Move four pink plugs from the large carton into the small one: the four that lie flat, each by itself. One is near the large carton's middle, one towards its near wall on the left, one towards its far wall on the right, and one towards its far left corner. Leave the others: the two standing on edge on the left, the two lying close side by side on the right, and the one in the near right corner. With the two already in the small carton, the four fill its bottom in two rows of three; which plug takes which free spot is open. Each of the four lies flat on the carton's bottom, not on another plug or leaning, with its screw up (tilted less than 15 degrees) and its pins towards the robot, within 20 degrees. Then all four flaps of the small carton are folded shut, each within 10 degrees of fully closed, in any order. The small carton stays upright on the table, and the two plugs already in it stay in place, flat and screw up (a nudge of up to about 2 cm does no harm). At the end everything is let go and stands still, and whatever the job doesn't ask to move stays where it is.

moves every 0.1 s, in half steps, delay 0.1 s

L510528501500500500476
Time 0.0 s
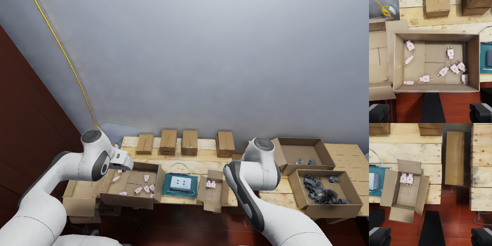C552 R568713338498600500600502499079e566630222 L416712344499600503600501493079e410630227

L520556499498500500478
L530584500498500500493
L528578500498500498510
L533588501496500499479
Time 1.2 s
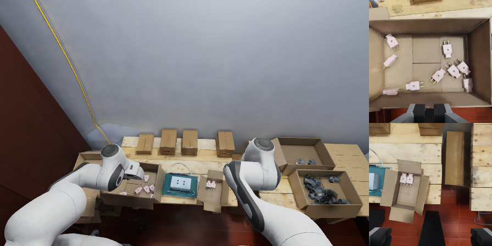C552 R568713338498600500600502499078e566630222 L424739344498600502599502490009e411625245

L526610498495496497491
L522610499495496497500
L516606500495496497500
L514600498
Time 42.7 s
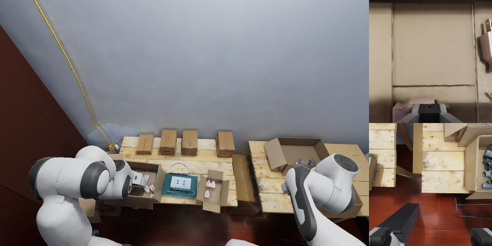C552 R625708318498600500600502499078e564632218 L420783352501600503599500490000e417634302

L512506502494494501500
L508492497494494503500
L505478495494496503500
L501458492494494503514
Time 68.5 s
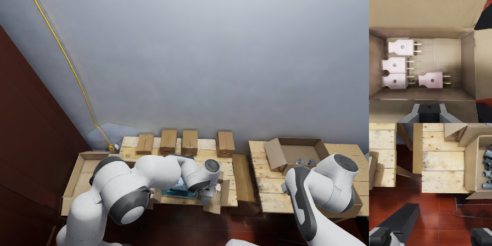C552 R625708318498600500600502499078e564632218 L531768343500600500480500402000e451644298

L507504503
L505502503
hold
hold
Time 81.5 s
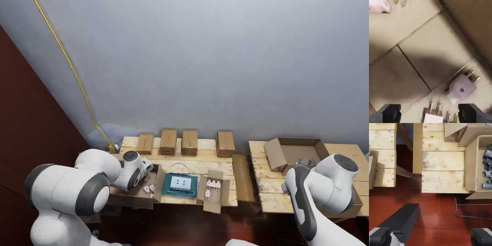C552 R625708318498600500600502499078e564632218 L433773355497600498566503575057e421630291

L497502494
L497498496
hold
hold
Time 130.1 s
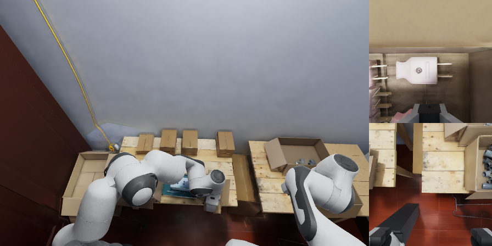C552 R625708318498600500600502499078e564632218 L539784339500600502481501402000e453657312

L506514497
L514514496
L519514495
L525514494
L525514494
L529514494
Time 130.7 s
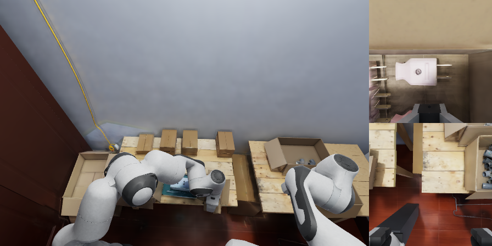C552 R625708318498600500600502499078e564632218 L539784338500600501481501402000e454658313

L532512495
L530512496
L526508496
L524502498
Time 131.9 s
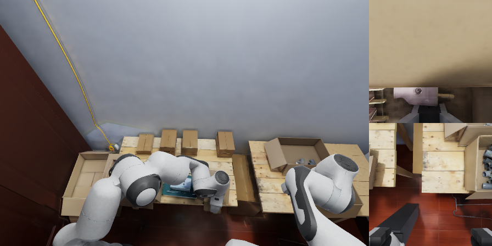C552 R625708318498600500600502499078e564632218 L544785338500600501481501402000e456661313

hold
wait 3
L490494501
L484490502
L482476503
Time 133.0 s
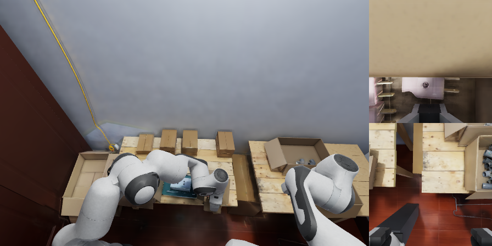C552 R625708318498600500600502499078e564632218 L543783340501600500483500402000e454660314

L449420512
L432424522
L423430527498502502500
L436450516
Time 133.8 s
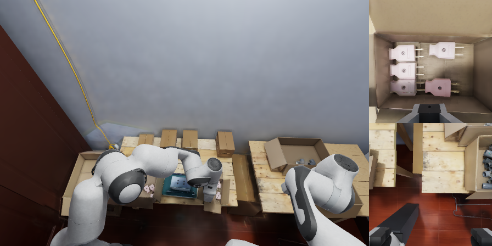C552 R625708318498600500600502499078e564632218 L534770347500600502484502401000e445650312

L487488484
L486486490
L487488494
L492490499
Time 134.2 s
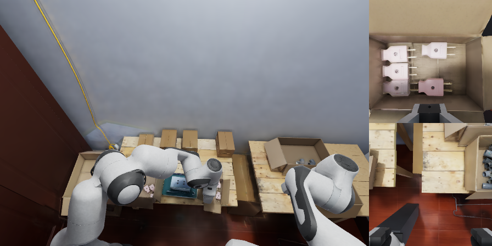C552 R625708318498600500600502499078e564632218 L534769345500600500482500402000e445649311

L494496501
hold
L501506504
L503506504
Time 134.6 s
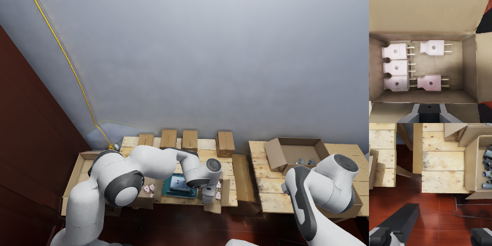C552 R625708318498600500600502499078e564632218 L532768344500600500481500402000e444648309

L505506503
L504506501
L506506501
L506506501
L506506501
L506506501
L506504501
L506504501
L506504501
L506502501
L507502503
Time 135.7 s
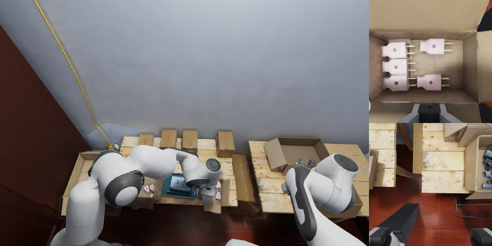C552 R625708318498600500600502499078e564632218 L532768344500600500482500402000e444648309

L507500503
L505500503
hold
hold
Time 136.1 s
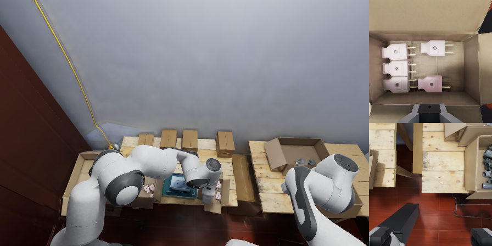C552 R625708318498600500600502499078e564632218 L533768345500600500482500402000e444648310

hold
hold
L467468507500498500500
L433436514502496502500
L404434520506488501500
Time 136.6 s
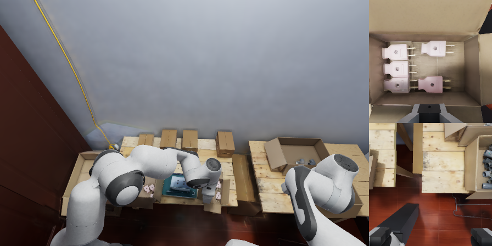C552 R625708318498600500600502499078e564632218 L532768345501600499482499402000e443648309

L379438518513482504500
L374452508515478504500
L376466498515476504500
L378476496515472504500
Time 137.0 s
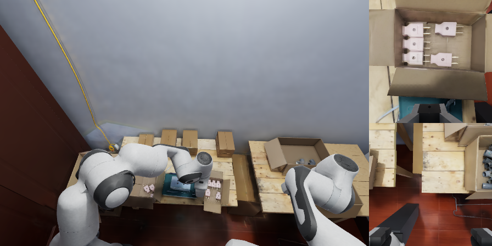C552 R625708318498600500600502499078e564632218 L521762351501600503488503401000e437641305

L376480498517470504500
L402484494515476504500
L400482496515476504500
L397482499517476504500
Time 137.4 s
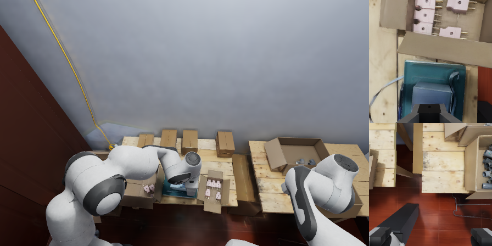C552 R625708318498600500600502499078e564632218 L507761353499600508499508400000e433636299

L387482504517474504500
L403484502517478504500
L399484501517478506500
L397484501519478505500
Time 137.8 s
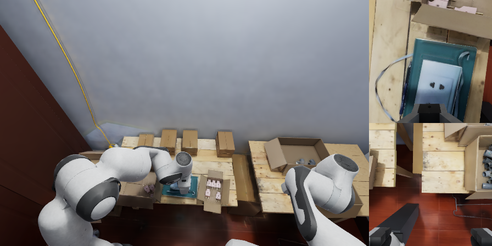C552 R625708318498600500600502499078e564632218 L496760356498599512510512401000e430633295

L389484502519476505500
L407486498517480504500
L403484498517478504500
L399484499517478504500
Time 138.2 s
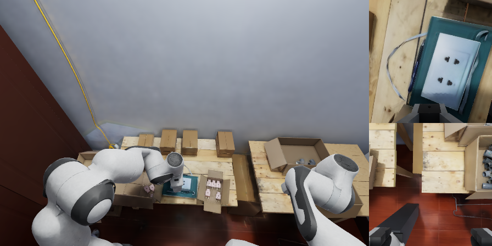C552 R625708318498600500600502499078e564632218 L484760359495598518519518404000e427631292

L391484500517476504500
L408486495515480504500
L406486496515478504500
L402486496517478504500
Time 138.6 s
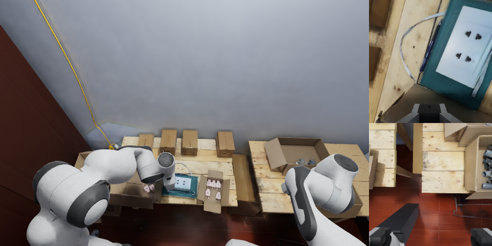C552 R625708318498600500600502499078e564632218 L472759362492597522528523407000e424629289

L395486499517476504500
L412486495515480504500
L408486493513480504500
L406486494513478506500
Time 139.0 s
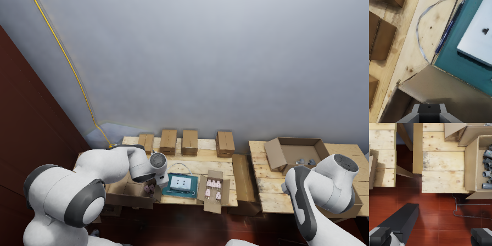C552 R625708318498600500600502499078e564632218 L460759365488596526537529412000e421628288

L396486497513474508500
L414488492513480506500
L410488493513478508500
L408488493513478508500
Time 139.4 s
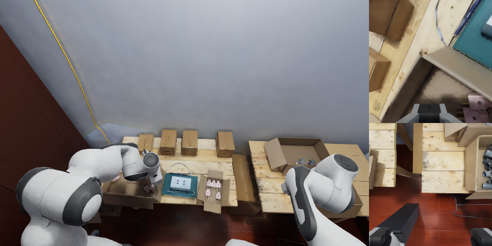C552 R625708318498600500600502499078e564632218 L449759367482594529544534417000e419628287

L398488495514474510500
L416488492511480508500
L410488493512478510500
L406486494512478510500
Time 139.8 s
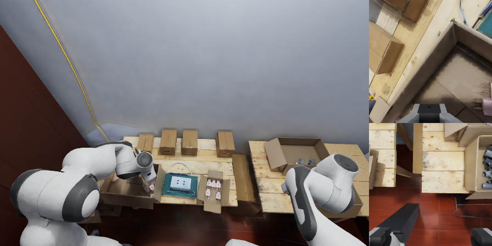C552 R625708318498600500600502499078e564632218 L437759370477592531551538423000e416628287

L396486495514474512500
L414486494512478510500
L413486497512478510500
L411484499514478512500
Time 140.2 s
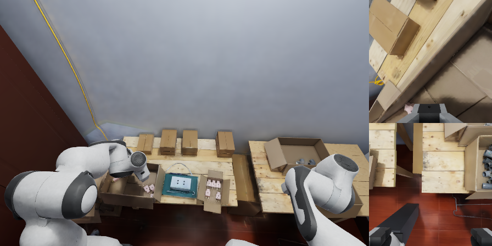C552 R625708318498600500600502499078e564632218 L425759372471590531557543430000e414628287

L400484505514474514500
L420484504514480510500
L416488506514478510500
L412492507514476512500
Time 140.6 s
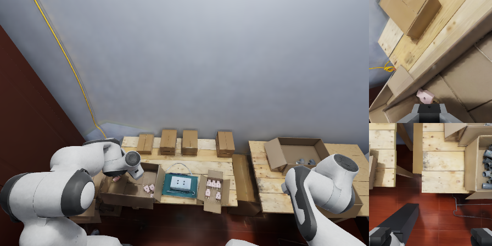C552 R625708318498600500600502499078e564632218 L413758373465588532562548437000e412628287

L408496509514474512500
L409512511514476512500
L417528512512478510500
L431538510509482507500
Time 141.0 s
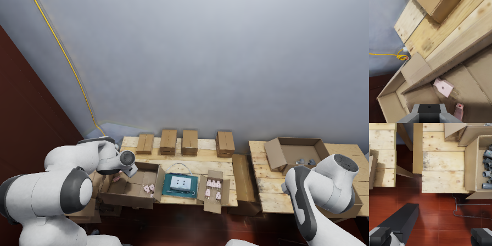C552 R625708318498600500600502499078e564632218 L401757375457584533566554447000e410628288

L454550507505488505500
L473552506505492503500
L484550502505494503500
L490542501504496501500
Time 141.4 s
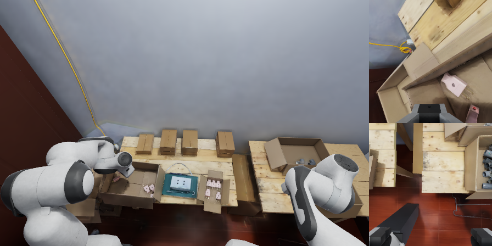C552 R625708318498600500600502499078e564632218 L395763376454583532567556452000e408630294

L490534501
L490526501
L490524501
L490522499
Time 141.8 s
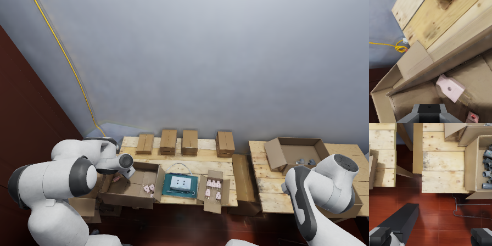C552 R625708318498600500600502499078e564632218 L395768376454583531568556452000e408633299

L490524499
L490518499
L492514499
L492508499
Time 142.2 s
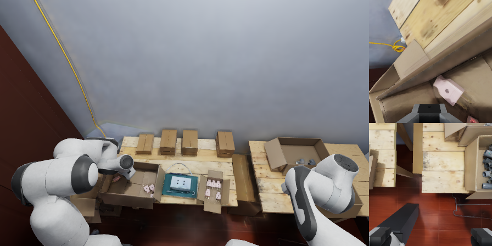C552 R625708318498600500600502499078e564632218 L395771376454583531568556452000e407634301

L492504499
L492502499505498503500
L492502499505498503500
L492502497
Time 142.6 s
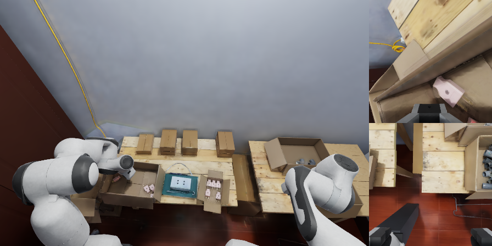C552 R625708318498600500600502499078e564632218 L394771377454583532567556452000e407634302

L494502499
hold
hold
hold
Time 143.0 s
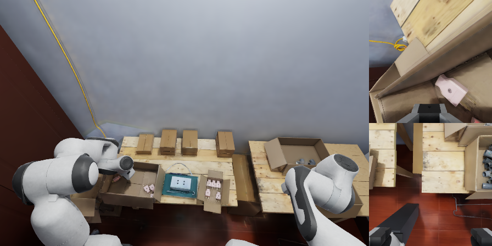C552 R625708318498600500600502499078e564632218 L393771376452582532567557453000e407634302

hold
L504500499
hold
hold
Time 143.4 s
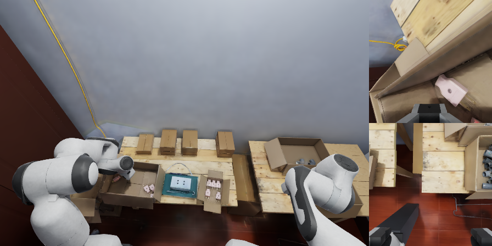C552 R625708318498600500600502499078e564632218 L393771376452582532567557453000e407635302

hold
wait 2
L492514503
L487524508
L487526508
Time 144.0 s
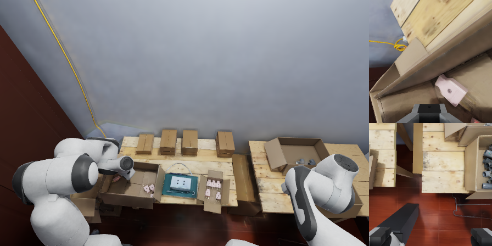C552 R625708318498600500600502499078e564632218 L393772376452582533567558453000e407635302

L489532510
L492532511
L493528509
L495524509
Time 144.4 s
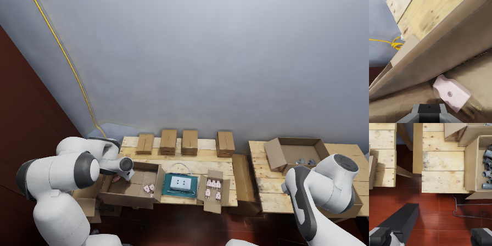C552 R625708318498600500600502499078e564632218 L392776377452582532567558453000e406637306

L497520507
L497516507
L499514504
L499510504
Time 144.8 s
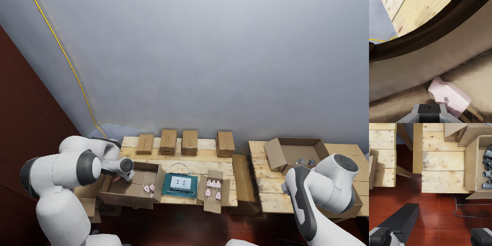C552 R625708318498600500600502499078e564632218 L391779377452582532567557453000e406639309

L499508504
L499506504
L499506504
L499506504
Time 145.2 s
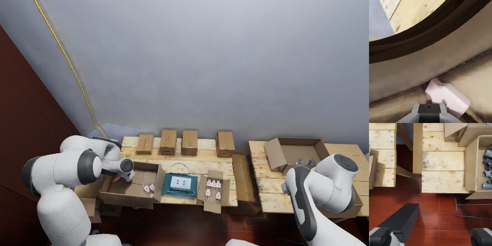C552 R625708318498600500600502499078e564632218 L391780377453582532567557453000e406640310

L499508504
L499508504
L499508504
L498508502
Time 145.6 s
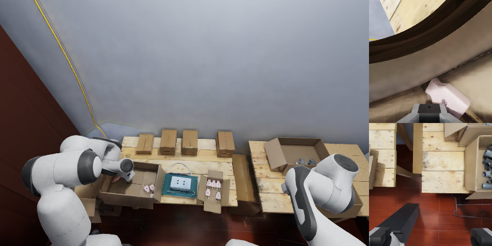C552 R625708318498600500600502499078e564632218 L391780378453582533567558453000e406640310

L498508502
L498508502
L498508502
L498508502
L498508502
L501508494
L504512487
L506512485500498500500
L507512481498496500500
L510512474498492500500
L516512469498488500500
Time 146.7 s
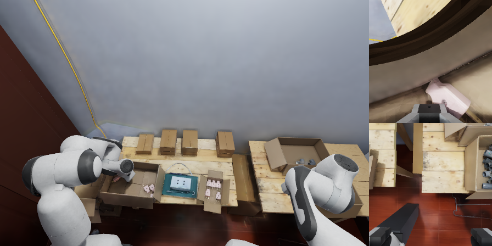C552 R625708318498600500600502499078e564632218 L391780378452581533568558455000e406640310

L521514463496482499500
L526514458496478499500
L531514451493470497500
L539514446493466497500
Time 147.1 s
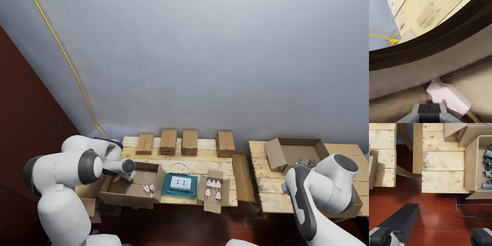C552 R625708318498600500600502499078e564632218 L391780377449580531570560460000e406640310

L544514441493464495500
L549514436491464495500
L551516432491462493500
L552516430493462493500
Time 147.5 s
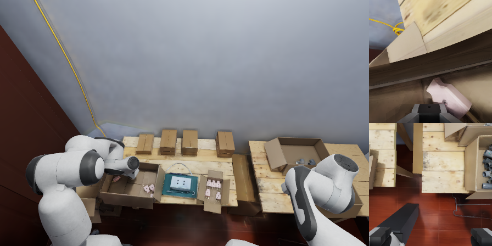C552 R625708318498600500600502499078e564632218 L394780376444580523575560473000e408640310

L550518430493462491500
L550518428492462489500
L550518428492462487500
L550518426492462485500
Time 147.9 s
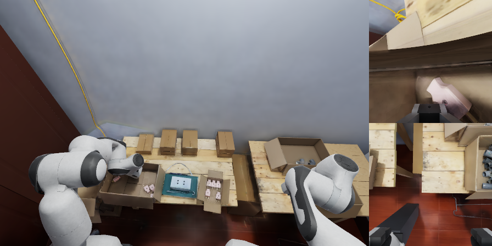C552 R625708318498600500600502499078e564632218 L397780373442581513579559487000e410640310

L550518426491462483500
L552514426491460483500
L552514426491460483500
L552512426493460483500
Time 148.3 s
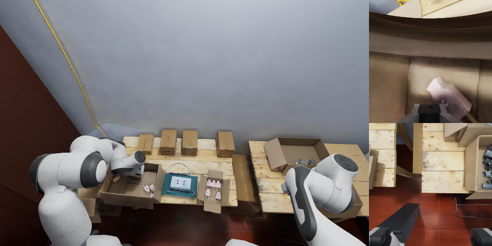C552 R625708318498600500600502499078e564632218 L401781369445583503583555501000e411639309

L548514428493470483500
L546514431495478482500
L544514431495484482500
L545516433495488481500
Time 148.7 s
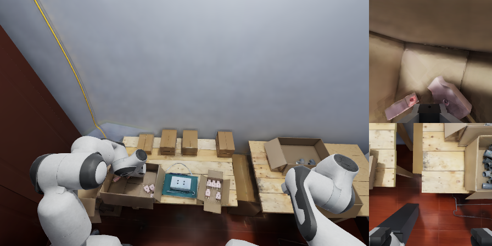C552 R625708318498600500600502499078e564632218 L405781366448586496585552512000e411638308

L549512432495490479500e503486479
L554514427497490476500
L550514428495492477500
L539510434495494481500
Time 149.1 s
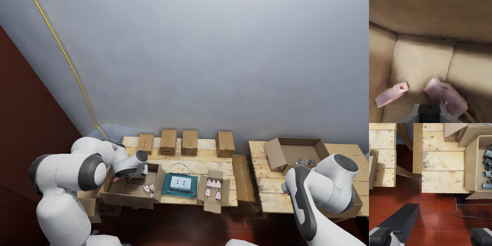C552 R625708318498600500600502499078e564632218 L409781363453588496587547515000e412638307

L536510440495494482500
L532508445495496482500
L532506445495494482500
L534506444495496482500
